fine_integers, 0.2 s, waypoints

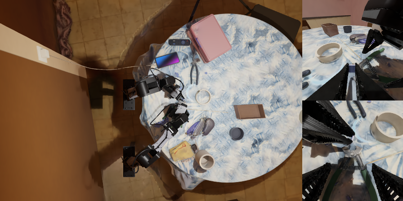R 342 139 41, 27 58 -76, 92 -40 2, 94. L 359 202 59, 75 -60 -27, -63 -77 -5, 17. Camera 96 213 1992, 3 -1 -100, 100 0 3
34204,13935,4127,-22151,-14624,-8291,9400,35875,20190,5897,21011,-8023,16210,1669

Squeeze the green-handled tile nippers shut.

34187,13855,4052,-22210,-14612,-8244,9400,35875,20202,5849,21074,-8035,16178,1126
